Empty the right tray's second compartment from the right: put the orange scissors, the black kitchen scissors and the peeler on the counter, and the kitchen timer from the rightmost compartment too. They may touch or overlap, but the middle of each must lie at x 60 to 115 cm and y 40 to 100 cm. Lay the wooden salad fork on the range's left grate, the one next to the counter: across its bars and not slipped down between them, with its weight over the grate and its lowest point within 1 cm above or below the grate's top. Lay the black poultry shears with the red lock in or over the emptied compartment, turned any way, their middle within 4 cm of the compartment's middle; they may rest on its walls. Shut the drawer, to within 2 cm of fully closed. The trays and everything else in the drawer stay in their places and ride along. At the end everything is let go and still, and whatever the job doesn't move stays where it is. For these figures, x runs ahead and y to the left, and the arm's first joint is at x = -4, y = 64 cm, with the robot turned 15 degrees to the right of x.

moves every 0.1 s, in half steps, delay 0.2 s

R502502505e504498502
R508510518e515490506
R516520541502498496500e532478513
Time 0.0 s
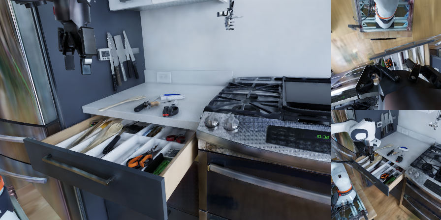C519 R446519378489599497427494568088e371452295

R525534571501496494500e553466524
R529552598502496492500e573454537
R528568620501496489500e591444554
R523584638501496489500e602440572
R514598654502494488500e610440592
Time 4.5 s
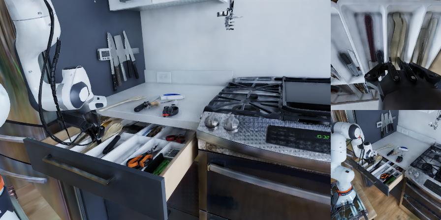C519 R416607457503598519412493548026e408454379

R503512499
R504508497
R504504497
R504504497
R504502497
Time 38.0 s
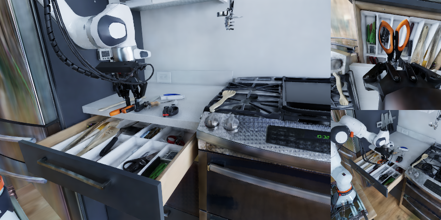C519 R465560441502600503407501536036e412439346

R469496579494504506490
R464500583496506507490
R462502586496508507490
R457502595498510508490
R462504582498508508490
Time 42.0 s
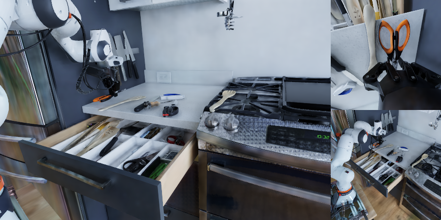C519 R423571528501597523423486562036e411475398

R501540510
R501540510
R502536508
R502532508
R502526508
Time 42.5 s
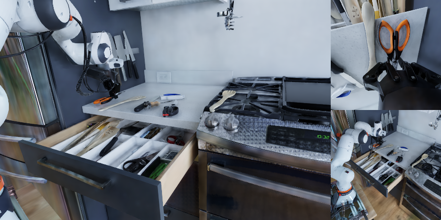C519 R423574528501597523423486562036e411476399

R502524508
R502522508
R502522508
R502522508
R501516507
R500508504
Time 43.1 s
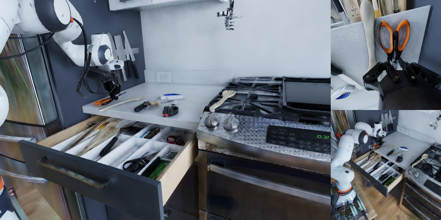C519 R423576528501597523423486562036e411477400

hold
hold
R497498496
R497498496
R497498494
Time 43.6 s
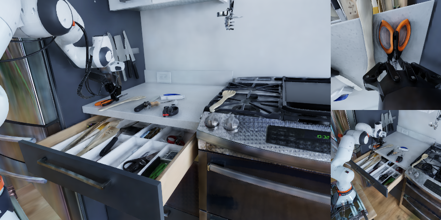C519 R424577529501597523423486562036e412479401

R497498494
R498498495
R498498495
R498498495
R499498497
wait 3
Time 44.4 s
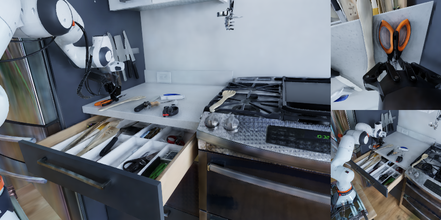C519 R423578529500597522423486563036e411479401

hold
R499498497500498500514
R499498497500498500513
R499498497500498500513
R499498497500498500508
hold
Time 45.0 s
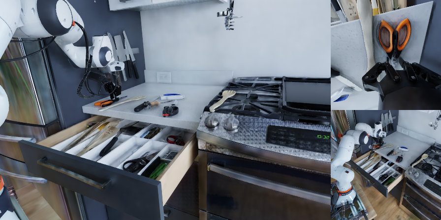C519 R423577529500597522423486563049e411479401

R500502496
R500504496
R500504496
R499504497
R499502497
hold
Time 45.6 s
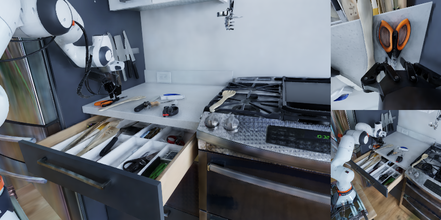C519 R423577529500597522423486562050e411478400

R499474497
R498444495
R495410472
R489386449
R503406424497500501500
R517436402495498502500
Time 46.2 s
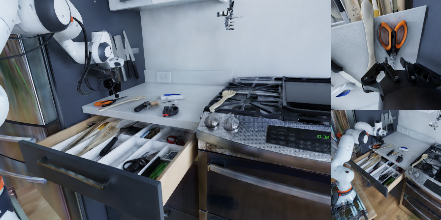C519 R423566527500597523423486562050e411473396

R532468392493498501500
R534490409495498502500
R539500412496498500500
R541500417497496501500
R544500415
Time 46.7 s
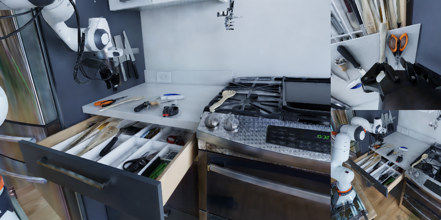C519 R428560511499598517422488562050e412461386

R536498433
R539496432504498500500
R540496431504496500500
R544496424503496499500
R540494440
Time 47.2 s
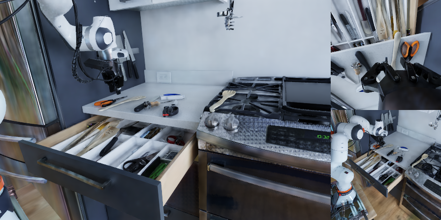C519 R435561497498599514421490560050e414454378

R541494438504498500500
R542494436504496500500
R546494427
R541494442
R541492441504498497500
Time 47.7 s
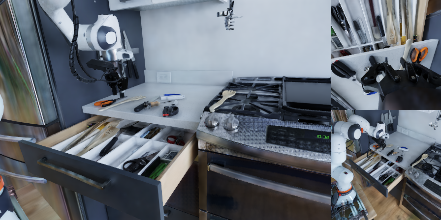C519 R443562483496599511420490559050e415449371

R543492437
R546494432504496497500
R541494445
R543492442504496497500
R544492440504496497500
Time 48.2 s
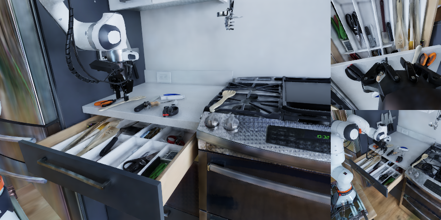C519 R450562470495599509419491558050e415445364

R550494434
R543492446
R545492443504496497500
R546492441
R550492434502496496500
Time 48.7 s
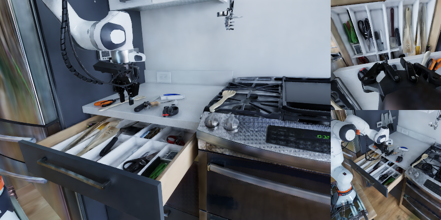C519 R458563456494600507418491557050e415442356

R545492447
R547490443502496496500
R547490439
R552492430499496497500
R545490443
